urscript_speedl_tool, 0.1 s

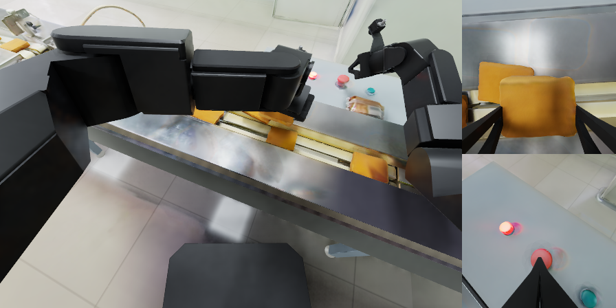R 395 386 549, -19 71 67, 96 -1 28, 0. L 126 362 346, 15 94 31, 89 1 -45, 86. Base. Camera 458, 0 86 51, 100 0 0

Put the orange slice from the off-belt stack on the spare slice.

speedl(in_tool([0.000, 0.000, 0.000, 0.00, 0.00, 0.00]), a=5) # right
rq_move(255) # right
speedl(in_tool([0.030, -0.128, 0.040, 0.04, -0.07, -0.02]), a=5) # left
rq_move(44) # left
set_base([0.000, 0.000, 0.00])
